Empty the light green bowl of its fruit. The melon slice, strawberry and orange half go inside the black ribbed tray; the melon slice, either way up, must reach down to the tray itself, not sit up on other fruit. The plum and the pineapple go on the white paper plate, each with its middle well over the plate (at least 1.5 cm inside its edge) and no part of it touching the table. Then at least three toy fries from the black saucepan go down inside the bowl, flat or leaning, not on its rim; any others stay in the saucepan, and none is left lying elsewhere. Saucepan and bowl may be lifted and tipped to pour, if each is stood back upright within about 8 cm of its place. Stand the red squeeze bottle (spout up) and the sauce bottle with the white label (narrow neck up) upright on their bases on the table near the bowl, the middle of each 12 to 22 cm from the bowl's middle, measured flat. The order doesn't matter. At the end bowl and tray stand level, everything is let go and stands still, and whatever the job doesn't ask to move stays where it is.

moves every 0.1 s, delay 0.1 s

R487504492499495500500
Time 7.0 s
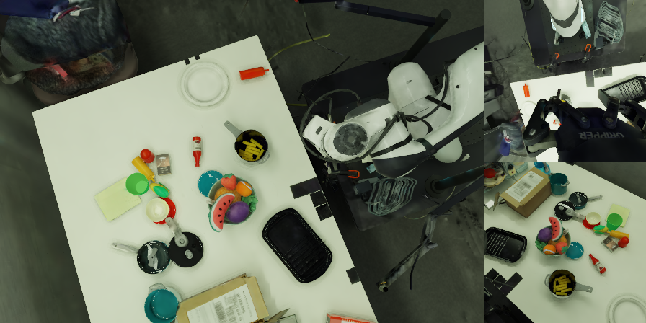C578 R557791323505598520517518403088e660705362

R474508485498490499500
R455514474497482499500
R441518467497478498500
R431520462497474497493
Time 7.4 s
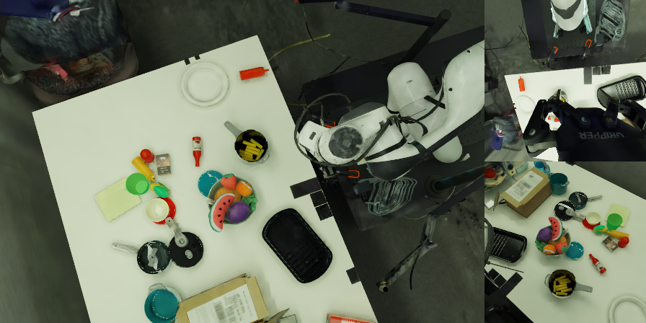C578 R549793317501599517530516406088e652702359

R426522460497473496493
R423523458497472496492
R421524458497471496500
R419524457496470497495
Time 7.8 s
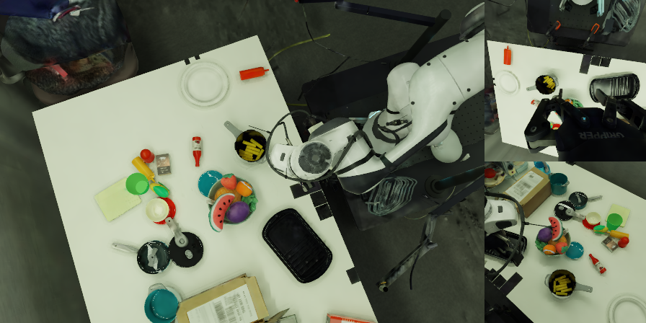C578 R529800306499599512554510417077e630697352

R418524456496470497500
R417524456496470497500
R417524455497470498500
R417525454496470498495
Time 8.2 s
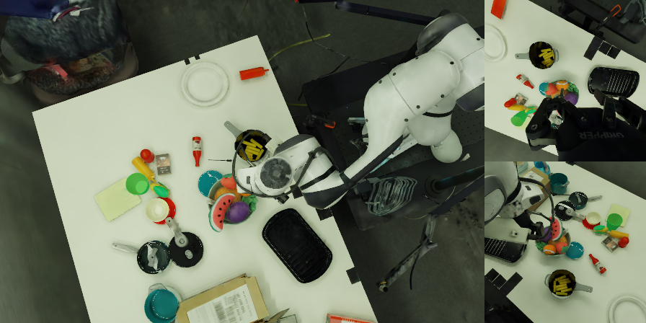C578 R508806293499600507577505436075e607699344

R417525454496470498495
R418525455496470498494
R420526456496471498500
R436532465497479498500
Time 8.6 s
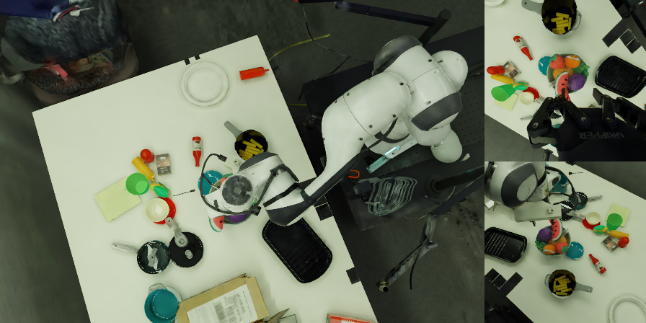C578 R489812282498600503591503458068e589706337

R452537473498486498500
R471528484499492498500
R483516490500495498500
R490504495500497499500
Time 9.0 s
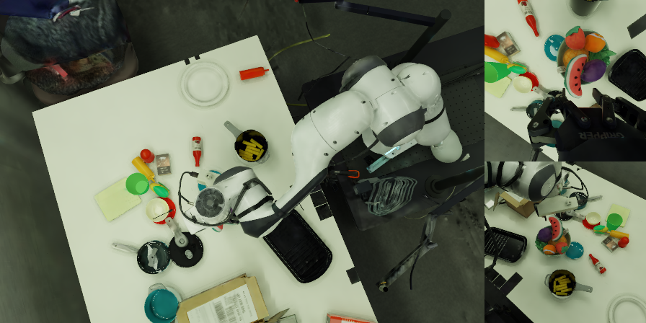C578 R475823275500600500596500472067e575716332

R495497498
R498495500
R500496501
R500498501
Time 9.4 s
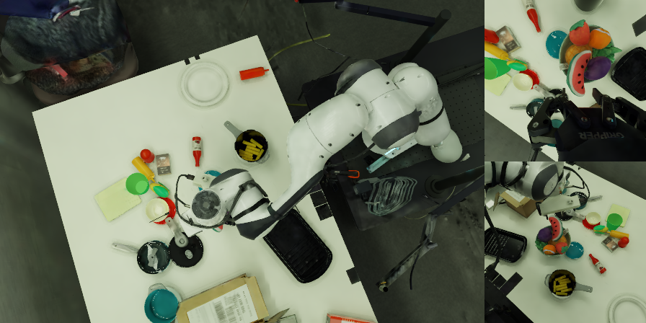C578 R474823274500600500596500473067e573718331

hold
R500501502
R499502502
R499502501
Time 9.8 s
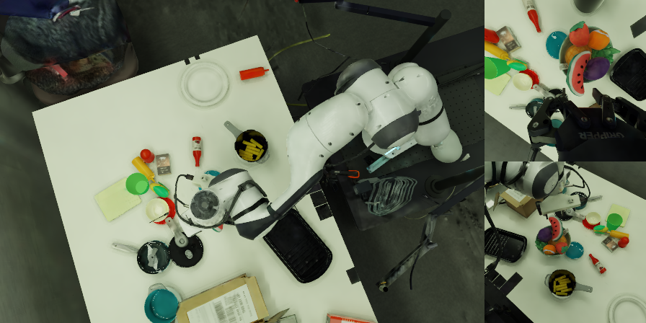C578 R474822274501600500596499473067e573718331

hold
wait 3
R500510497500497501500
R500520495500494501500
R500531495500494501500
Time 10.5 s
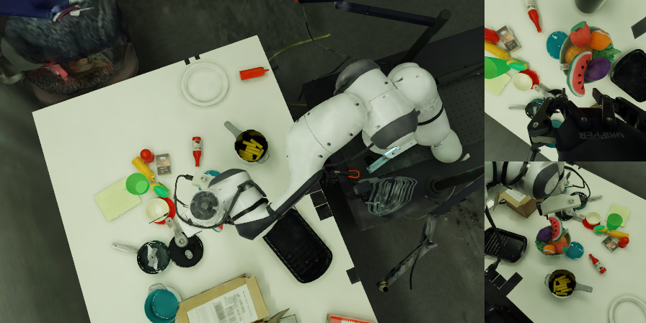C578 R474824274501600501597499475067e572719331

R498539495499496501500
R497536497
R498530498
R498518499
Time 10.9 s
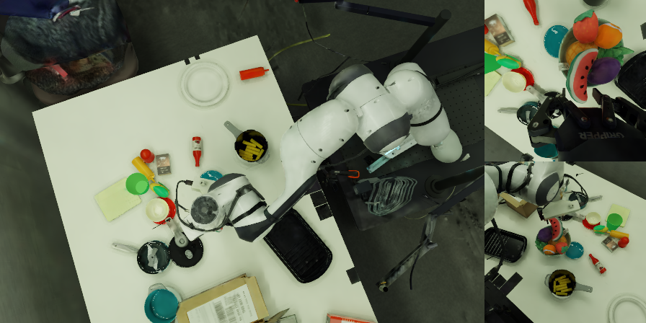C578 R474834273502600501598498479067e569722329

R498508500
R499502500
hold
hold
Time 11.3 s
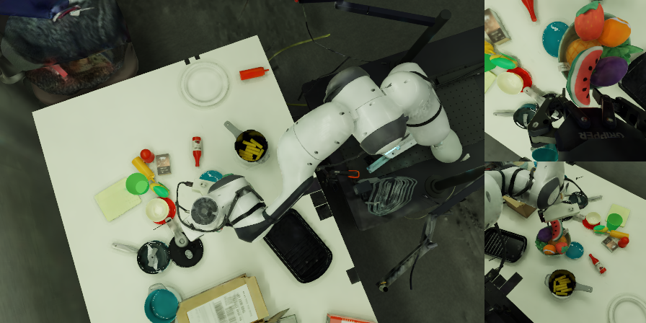C578 R474836273502600501598499479067e568724329

hold
R502500502
R502499503
R502497503
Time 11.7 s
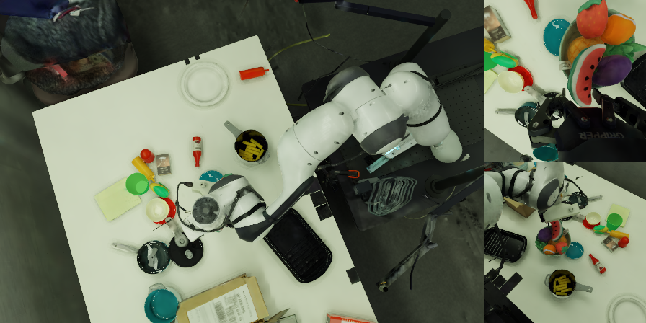C578 R474837272500600500598500479067e568723329

R502497502500500500460
R501497502500500500460
R501498501500500500460
R500500500500500500460
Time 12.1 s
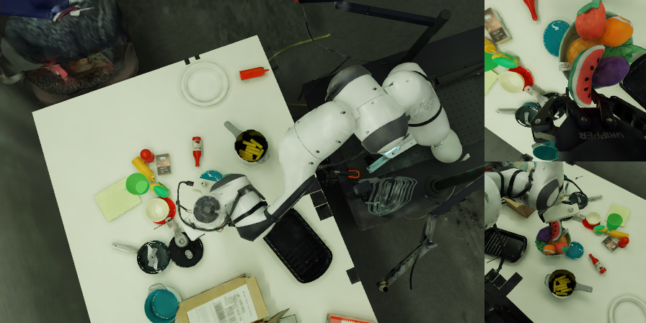C578 R474836273500600500598500479044e568723329

R500501500500500500460
R500501499500500500460
R499501499500500500460
hold
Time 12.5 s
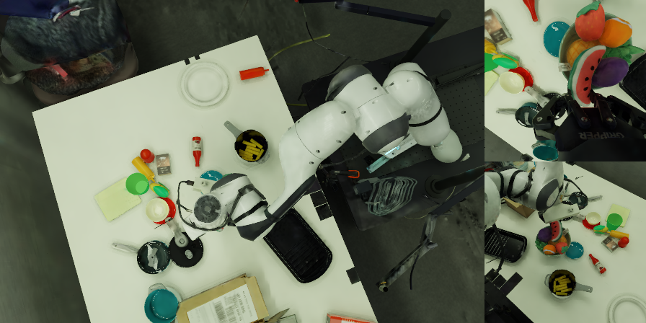C578 R474836273500600500598500479044e570722330

hold
R500484499
R500467498
R513446493500508500490
R528431489500515499490
R555443479500529498490
R577462472500539497490
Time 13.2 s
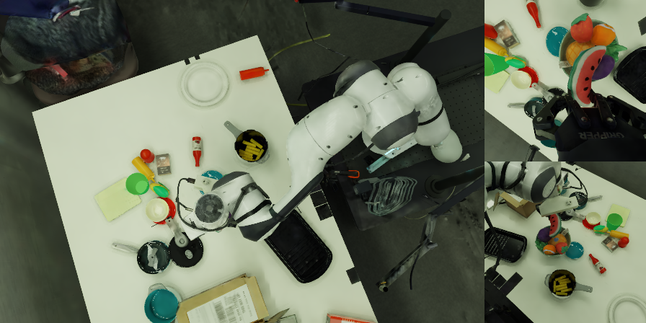C578 R475823271497600500596502472044e574717330

R592492470500546497490
R597512472500548497490
R592528474500549498490
R586536476499548499490
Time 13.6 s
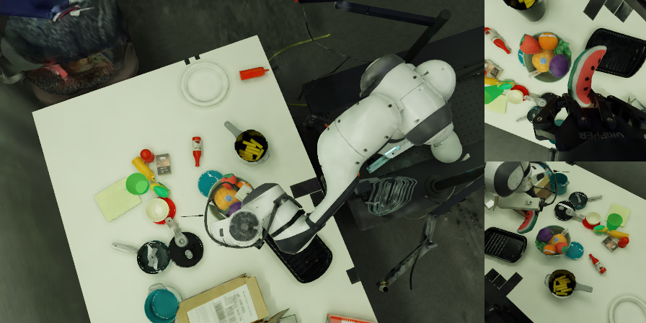C578 R502820260499600501572501431044e587709330

R580542478499547499490
R576546478499546500490
R573549478499544500490
R570551477499542500490
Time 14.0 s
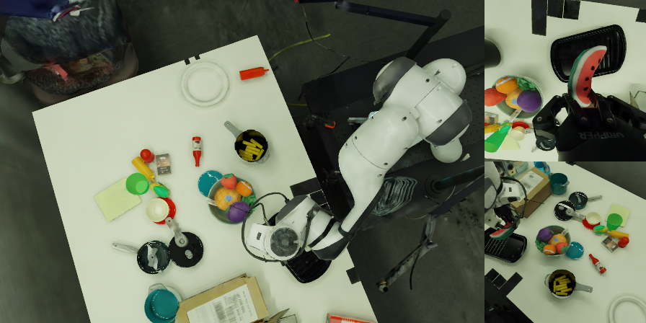C578 R526834252500600500535500406044e593707327

R556553482500533500490
R541556485500524500490
R522549490501514500490
R509540493501509500490
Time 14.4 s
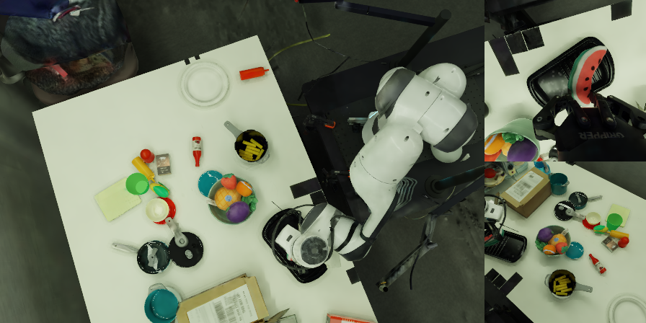C578 R543849247501600500510500400044e594708322

R500525495501505501490
R496513495501504501490
R496505494
R498502494
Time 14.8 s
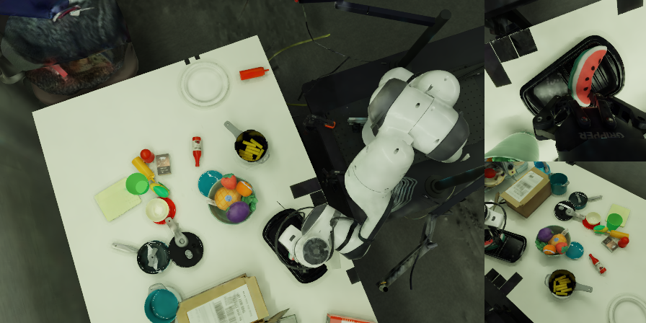C578 R543855248501600500507500400044e592711319

R498501493
R498501493
R498502494
R498502495
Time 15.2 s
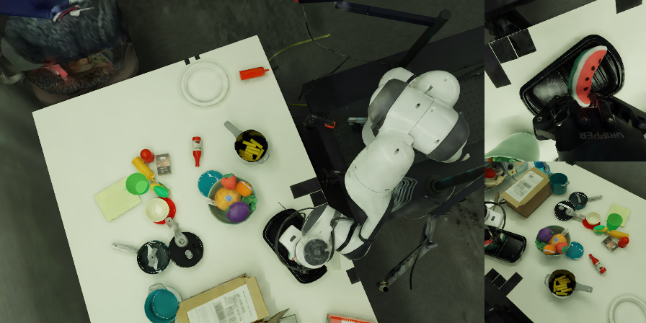C578 R543855247500600500505500400044e592711319

R498503498
R499502500
hold
hold
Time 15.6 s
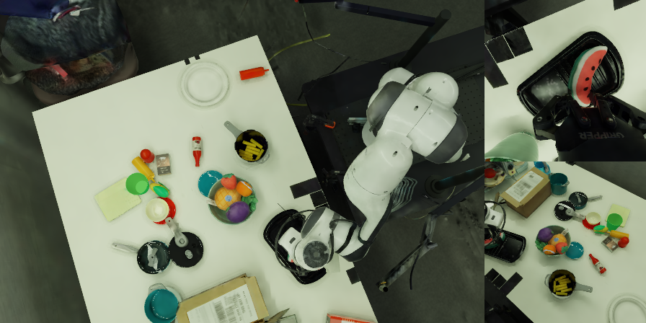C578 R542856246500600500505500400043e591712318

R501499502
R501499502
hold
hold
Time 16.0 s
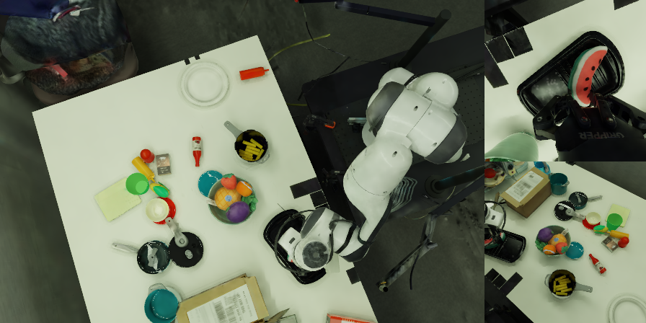C578 R542856246500600500505500400043e591712318

R501499501500499500518
R501499501500499500518
R501499500500500500518
R501499500499500500511
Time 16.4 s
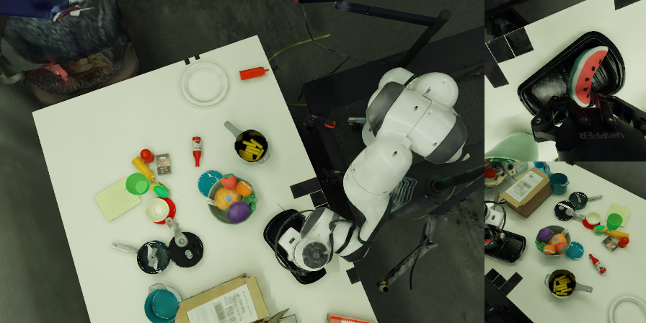C578 R543856246500600501505501400055e591712318

R499484502
R498469503499501500500
R484453517499509500500
R472441531499517500500
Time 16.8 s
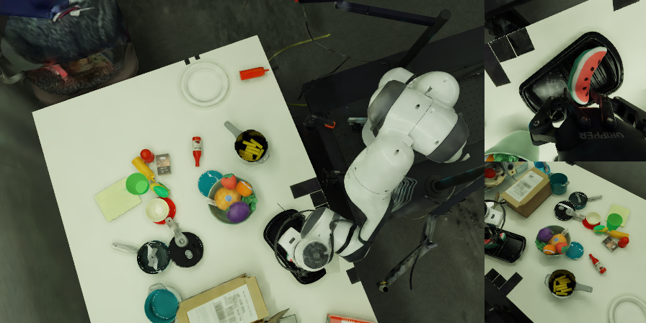C578 R541851247499600501504501400061e593710321

R459441546499525499500
R453445556499529499500
R451454560498532499500
R451461560498533499500
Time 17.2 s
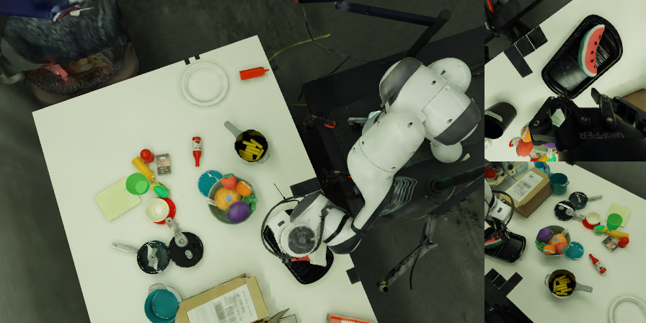C578 R526835261499600502478502402061e597705330

R450468559498535499500
R449474558498535499500
R447480557497536499500
R445484557497536499500
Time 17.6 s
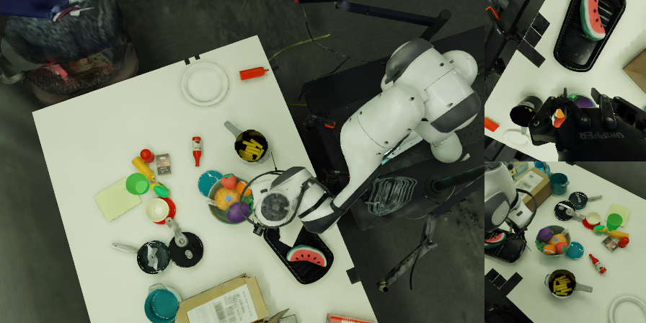C578 R509826281499600503446501416061e597703336

R444489556497536499500
R442493554497536499500
R447499546497532498506
R452503539497529498506
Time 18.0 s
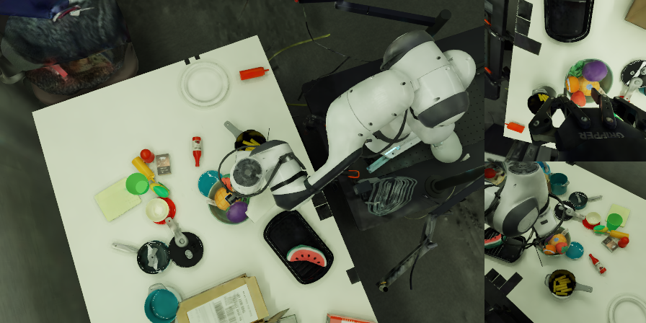C578 R495822298498600502423500437062e594703339

R468505521498519498500
R481505506498511499500
R492505495498505499500
R497503492497503499500
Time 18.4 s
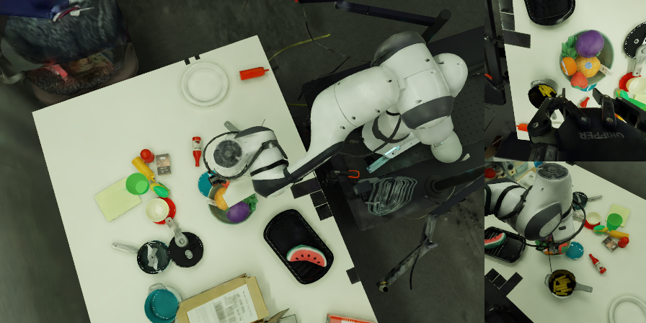C578 R485823308499600503412500452068e589705339

R498502492497502499500
R498502493497502499500
R498502494
R499502496
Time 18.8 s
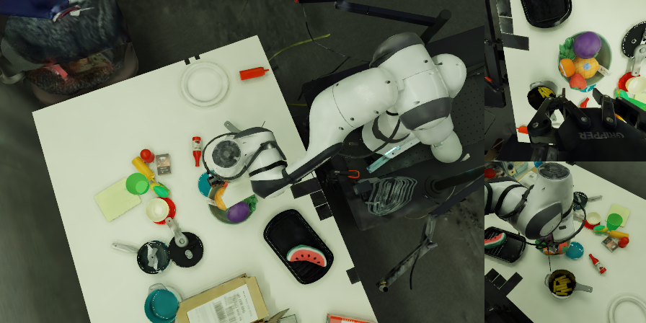C578 R485823306500600501411500454068e588706339

R499502498
hold
hold
hold
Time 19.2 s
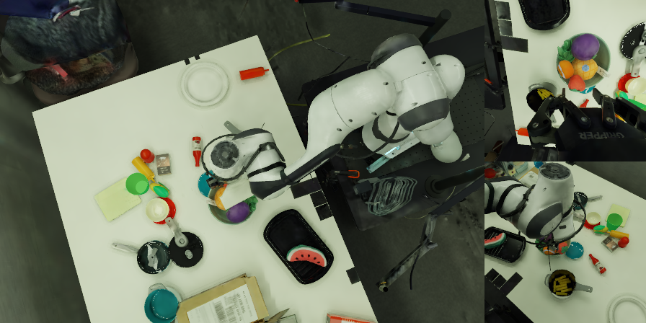C578 R485824305500600500411500454068e588706339

hold
hold
hold
hold
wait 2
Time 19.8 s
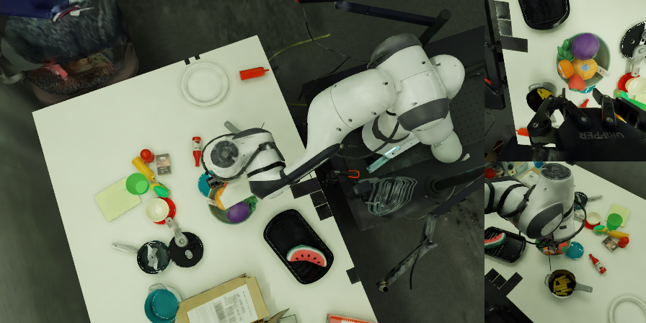C578 R485824305500600500411500454068e587707338

R501510500
R500521500
R499533500
R498541500
R497539499
R497533499
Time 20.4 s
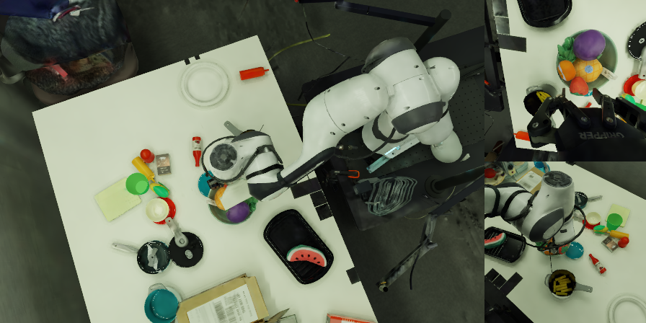C578 R485831306502600501411502454068e584708337

R497520499
R497510499
R498504499
R498501499
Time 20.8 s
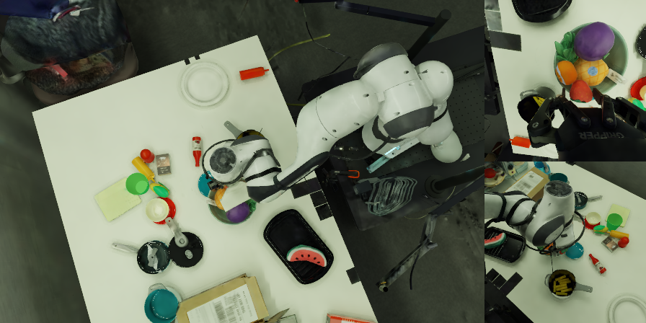C578 R485837305502600501411502454068e581710336

hold
hold
R502501501
hold
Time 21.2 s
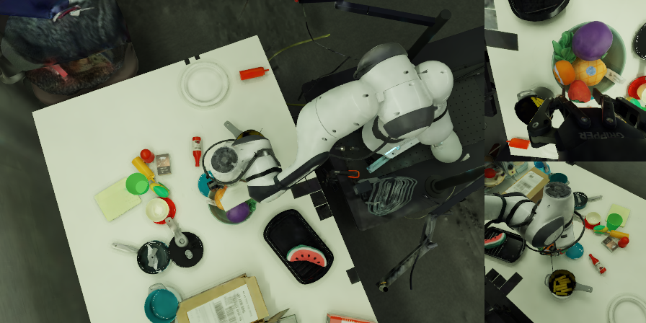C578 R484838305500600500411500454068e581710336

R501498500
R501498500
R501497500
R501498500
hold
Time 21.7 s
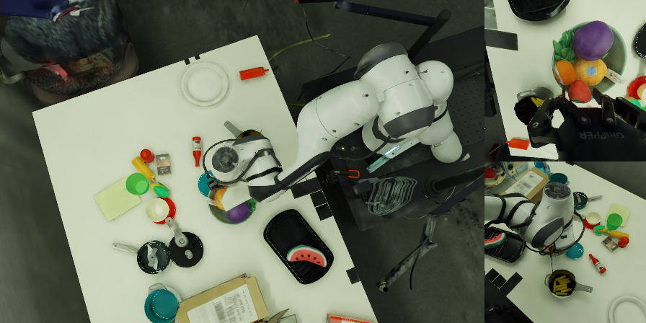C578 R484838305500600500411500454068e581710336

hold
hold
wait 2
R500500500500500500460
R500499500500500500460
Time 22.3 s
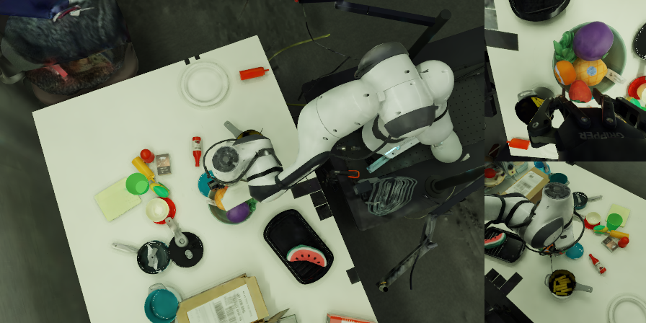C578 R484838305500600500411500454063e582710336

R500499500500500500460
R500499500500500500460
R500500500500500499460
R500500500500500499460
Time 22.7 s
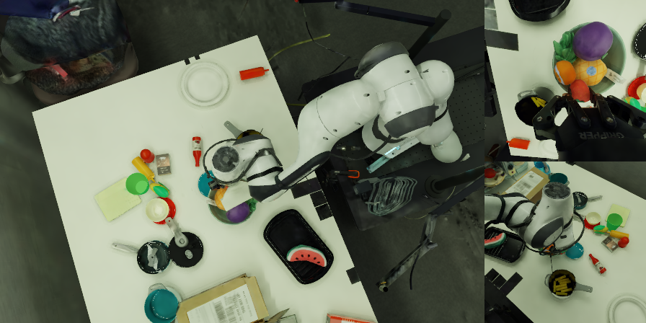C578 R484838305500600500411500454043e582710336

R500500500500500499460
R501486500
R502472499
R516455489
R528443479
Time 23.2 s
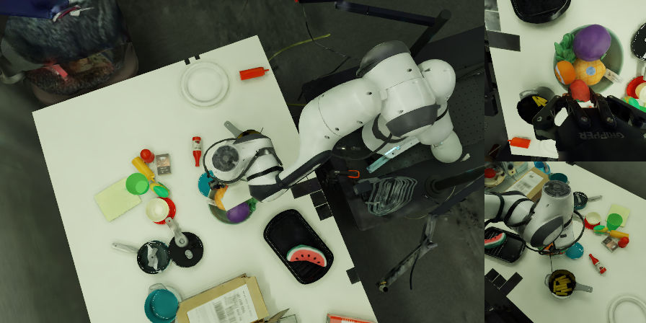C578 R485833305500600499411500454043e585708337

R546449465
R560459458
R569480455503501501490
R572497457504502501490
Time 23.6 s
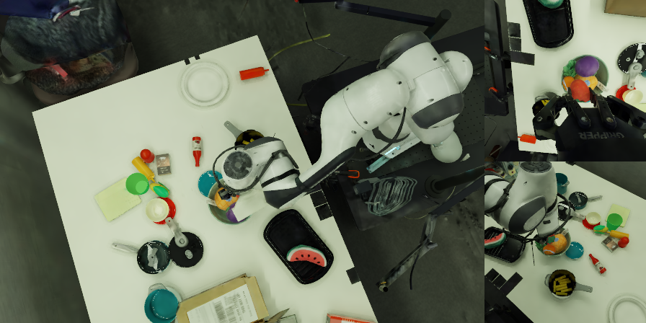C578 R499819291501600497412500452043e595703339

R569516460504502501490
R563528463503502502490
R551542468502502503490
R542551472502502503490
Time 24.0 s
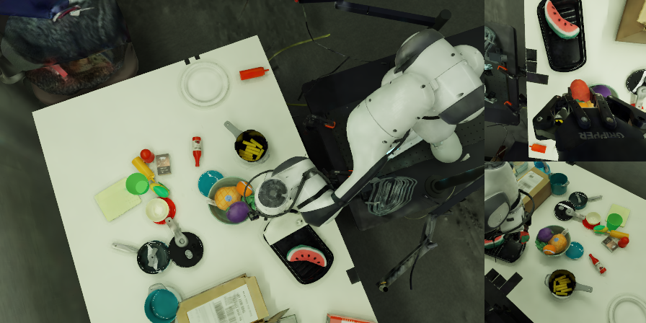C578 R521825277503600499412502452043e602701339

R529559479502502503490
R518564483502502503490
R509565487501502503490
R505564488501502503490
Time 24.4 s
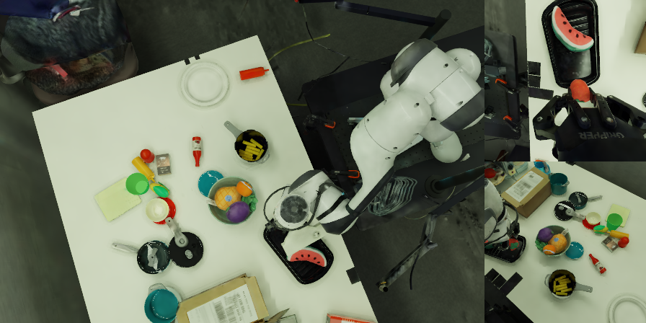C578 R531841272503600499412502453043e599703334

R501552490501501503490
R499541491
R497525492
R495513493
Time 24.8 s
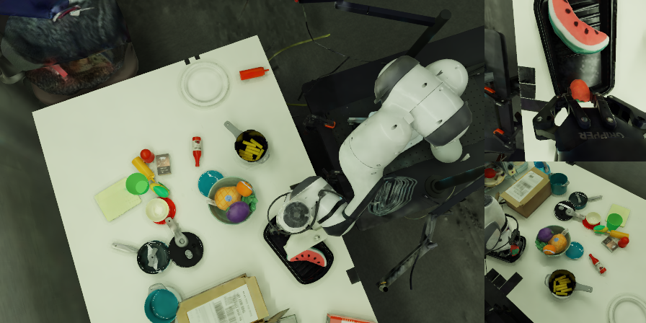C578 R533854271502600500412502453043e593706328

R493506494
R493503495
R493503495
R494503495
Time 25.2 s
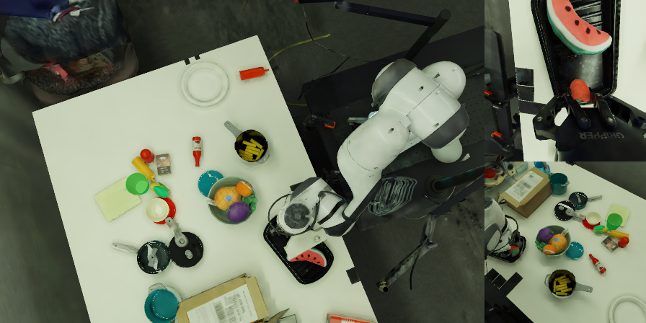C578 R533855271501600500412501453043e592707327

R495503496
R496503498
R497502500
R498501501
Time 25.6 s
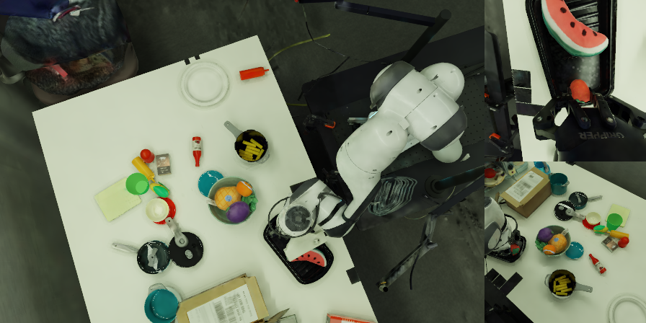C578 R532856269500600500411500454043e591708326

R499500502
hold
hold
hold
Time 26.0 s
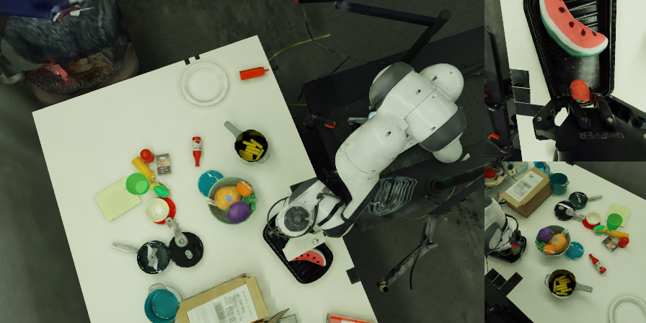C578 R531856269500600500411500454043e591708326

hold
R501499501500500500519
R501499501500500500519
R501499501500500500519
R501499501500500500511
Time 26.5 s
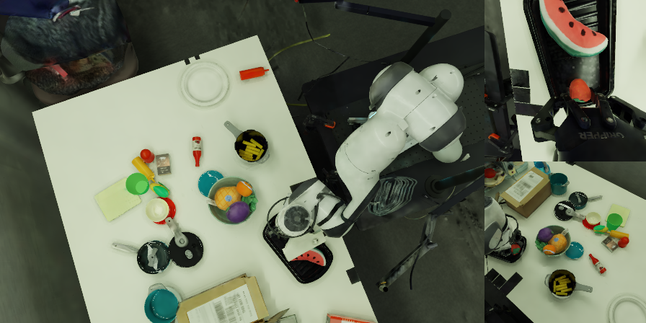C578 R531856270500600500411500454060e591708326

R501486501
R500472501
R490453510500496499500
R482437520500493499500
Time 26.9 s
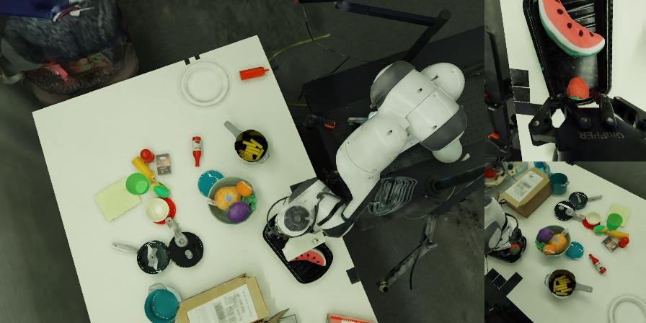C578 R530852269499600500411499453062e593707328

R470431532500488499500
R463431539500486498500
R457442545500483497500
R454452547500482497500
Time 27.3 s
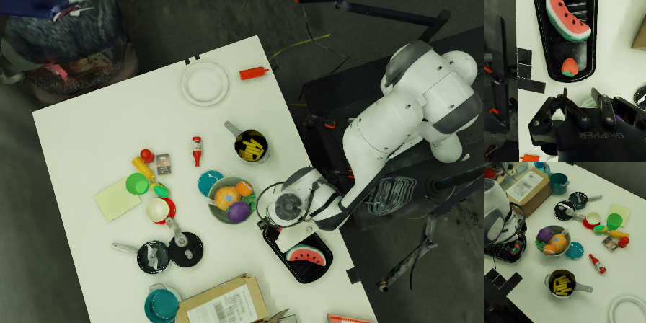C578 R518833280497600501418498443062e599702336

R451467547499480497500
R449478547499479496500
R455488540499481496500
R460495532499483496500
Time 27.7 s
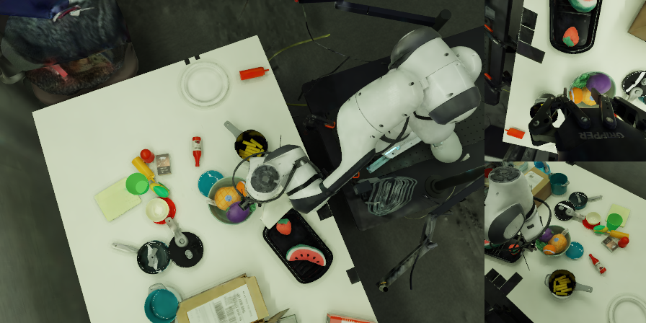C578 R502824296496600501430499428062e598701341

R475500516499489496500
R488503503499493496500
R497503495498496496500
R501501493498498496500
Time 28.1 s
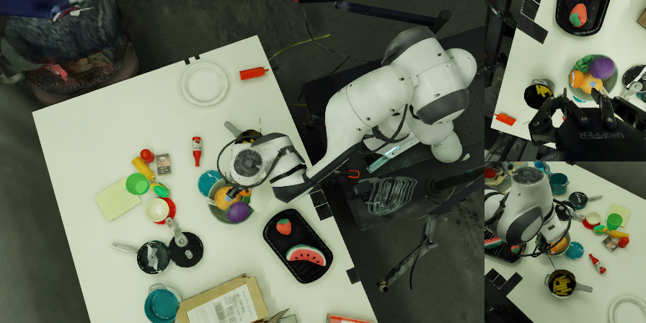C578 R495824301497600502437499423062e595703341

R502500493498498496500
R502499493498499496500
R502499494498499497500
R501500496
